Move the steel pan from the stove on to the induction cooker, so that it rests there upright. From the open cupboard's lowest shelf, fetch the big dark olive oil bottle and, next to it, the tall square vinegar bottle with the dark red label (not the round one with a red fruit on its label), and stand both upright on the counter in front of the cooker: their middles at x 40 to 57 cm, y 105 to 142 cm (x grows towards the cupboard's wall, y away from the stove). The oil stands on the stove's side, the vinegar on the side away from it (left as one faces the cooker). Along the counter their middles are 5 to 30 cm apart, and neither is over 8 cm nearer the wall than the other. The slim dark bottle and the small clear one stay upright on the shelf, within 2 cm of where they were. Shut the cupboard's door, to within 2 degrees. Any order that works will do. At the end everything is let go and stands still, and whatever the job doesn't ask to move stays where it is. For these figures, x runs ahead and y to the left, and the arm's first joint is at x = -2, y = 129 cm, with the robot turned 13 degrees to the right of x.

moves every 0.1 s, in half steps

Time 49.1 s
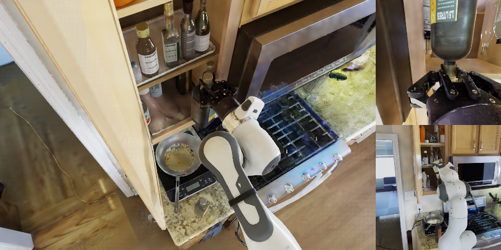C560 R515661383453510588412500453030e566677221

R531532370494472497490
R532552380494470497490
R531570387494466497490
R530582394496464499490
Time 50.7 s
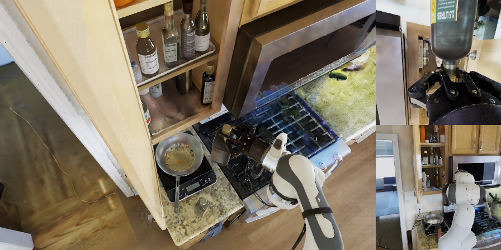C560 R533701358421515559441504420030e583675202

R499566431495472512490
R496570431495472512490
R496580431495468512490
R492566438493474510490
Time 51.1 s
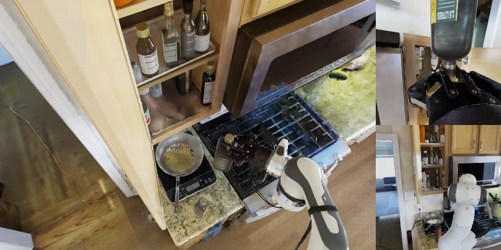C560 R535710354417514553447504415030e584676203

R493572439493474510490
R493576437492474509490
R495584432493472510490
R493566437492476509490
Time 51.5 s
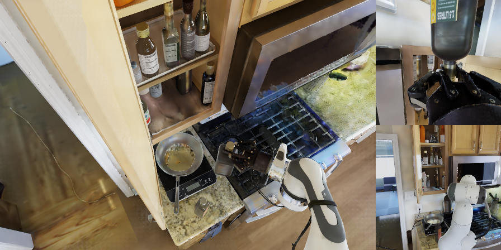C560 R538723351413515547454505412030e584676208

R495570435492476509490
R495572432490476510490
R494578427492474512490
R493562431492478512490
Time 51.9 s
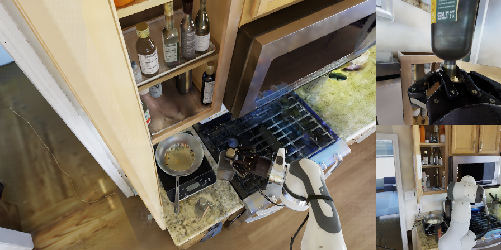C560 R540734349410516542459505409030e582676213

R493568431491480513490
R493568431491480513490
R493574428492480514490
R492556432491482516490
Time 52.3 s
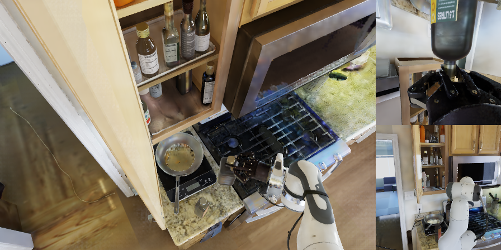C560 R542745347409517538462506408030e580676218

R493558434491484516490
R493558434491484516490
R493564431492484517490
R492546435491488519490
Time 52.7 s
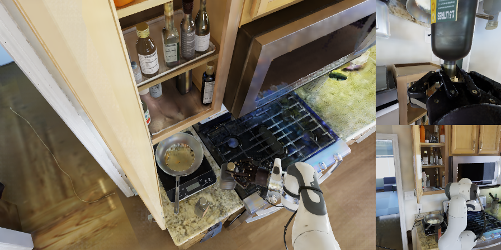C560 R544757344408519534466506406030e577678226

R491550437491488522490
R491550439491490522490
R491552439492490523490
R492562441492492523490
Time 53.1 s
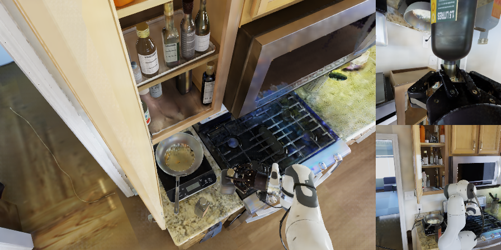C560 R545772341407521531470506405030e573681235

R492566444492492523490
R491554448492494523490
R487548452492494523490
R483534457492494523490
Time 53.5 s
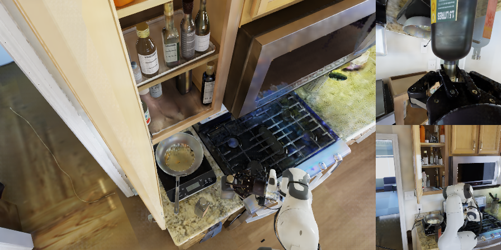C560 R546785339407521530471506404030e570686244

R482520461492496523490
R482508464491496524490
R483498462491496524490
R483488462491496524490
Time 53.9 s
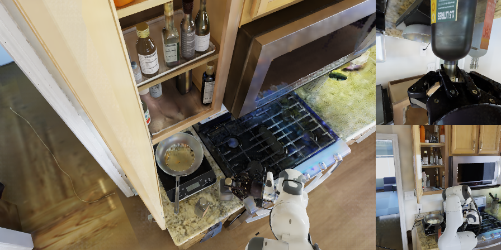C560 R546794339407521528472506404030e567691252

R486482462492498523490
R486478462492498523490
R486482459492498523490
R486488457492498520490
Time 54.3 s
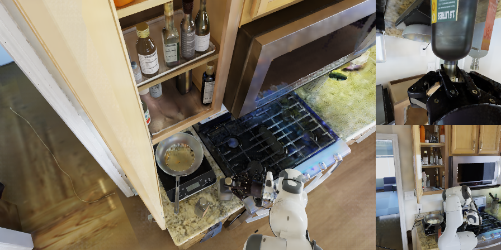C560 R546795340406520528472506404030e567692254

R486494457492498520490
R484498455491498519490
R484498455491498519490
R483498454489498517490
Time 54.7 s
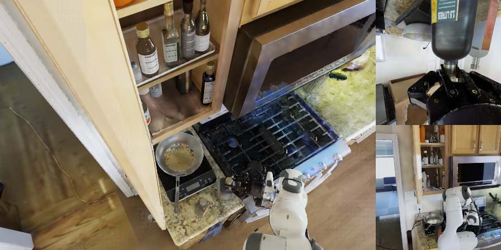C560 R546795340406518528472506404030e567693255

R483498454491498516490
R483498454491498516490
R484498452491498516490
R484498452491498516490
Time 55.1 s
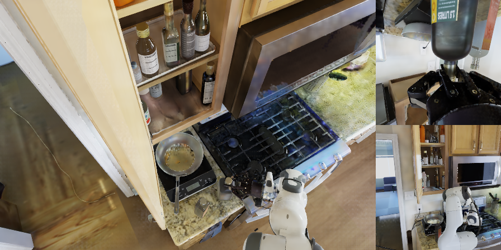C560 R546795340406517528472506404030e568693255

R486498454489498515490
R487498461490500510490
R492498471493500507490
R497496483
